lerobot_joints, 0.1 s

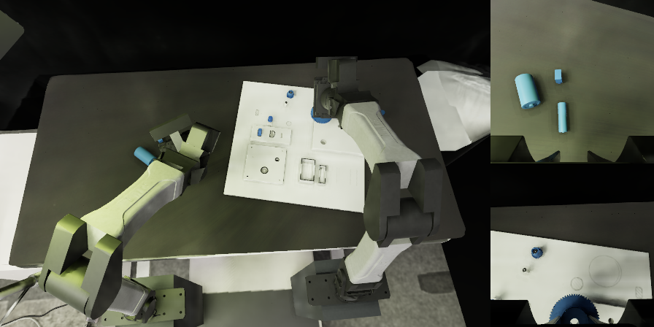R joints 0 104 76 -22 3 3, 453 -255 94, 65 -5 -76, -7 -100 0, 30. L joints -31 94 60 -29 -36 -46, 340 131 72, 62 31 -72, 42 -91 -3, 32. Camera -20 -8 877, 40 -2 -92, -9 -100 -1
{"right_j1.pos": 0.3, "right_j2.pos": 104.1, "right_j3.pos": 76.4, "right_j4.pos": -21.9, "right_j5.pos": 2.9, "right_j6.pos": 3.1, "right_grip.pos": 40, "left_j1.pos": -31.2, "left_j2.pos": 93.7, "left_j3.pos": 59.9, "left_j4.pos": -28.8, "left_j5.pos": -36.1, "left_j6.pos": -45.9, "left_grip.pos": 43}

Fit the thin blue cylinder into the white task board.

{"right_j1.pos": 4.1, "right_j2.pos": 111.0, "right_j3.pos": 85.8, "right_j4.pos": -25.3, "right_j5.pos": 2.4, "right_j6.pos": 2.5, "right_grip.pos": 0, "left_j1.pos": -29.6, "left_j2.pos": 91.7, "left_j3.pos": 57.3, "left_j4.pos": -25.8, "left_j5.pos": -38.7, "left_j6.pos": -47.2, "left_grip.pos": 44}
